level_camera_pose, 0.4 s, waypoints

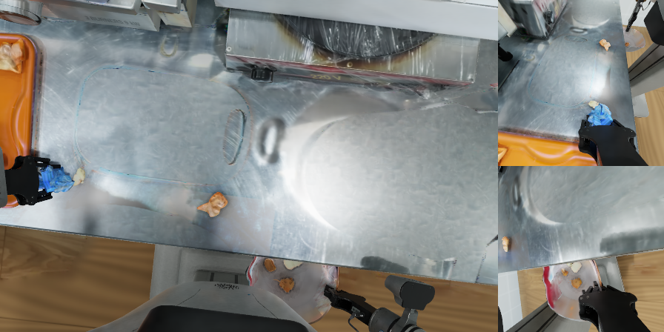R 212 869 -297, -47 87 15, 83 49 -26, 4. L -350 776 -42, 41 91 2, 5 0 -100, 37. Camera 808, 4 100 -2, 100 -4 0
R553717176453587515583549474004 L413694240541591502505500400037

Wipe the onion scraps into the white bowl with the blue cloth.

R553717176453587515583549474000 L424695240540592502507500400000
